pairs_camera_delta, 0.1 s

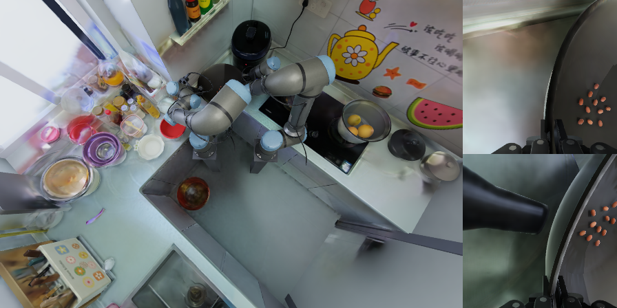R 85 -527 1272, -54 0 84, -84 4 -54, 7. L -209 -421 1248, 37 -21 90, 74 -51 -43, 9. Camera 1161, -2 -26 -97

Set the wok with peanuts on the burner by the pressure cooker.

R: position x=+0 y=+0 z=-2 grip=+14 | L: position x=+1 y=-1 z=-5 rotation rx=+0.1 ry=-0.2 rz=+0.0 grip=+14
